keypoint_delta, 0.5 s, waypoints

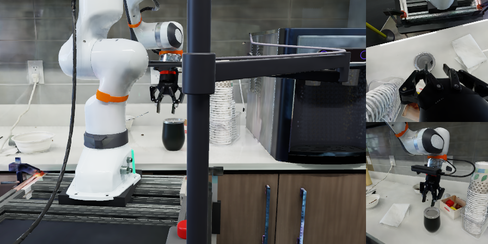R -66 230 1322, -8 93 -35, -97 0 22, 51. Camera 374, 0 20 98, 100 0 0

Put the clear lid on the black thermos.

R503487526531496484467496497
